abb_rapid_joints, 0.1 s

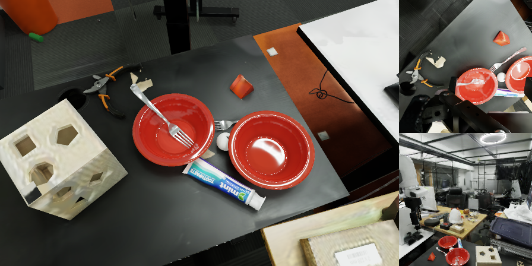R joints 1 -24 10 -165 14 151 20, 373 71 371, 14 9 -99, 38 91 13, 83. Camera 865 109 534, -45 -2 -89, -2 100 -1
MoveAbsJ [1.1,-23.8,10.2,-165.3,14.0,151.3,20.3], vmax, fine, tool0;
g_MoveTo 82.6;

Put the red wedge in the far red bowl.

MoveAbsJ [-0.1,-11.2,14.6,-161.2,12.8,158.6,29.2], vmax, fine, tool0;
g_MoveTo 81.4;
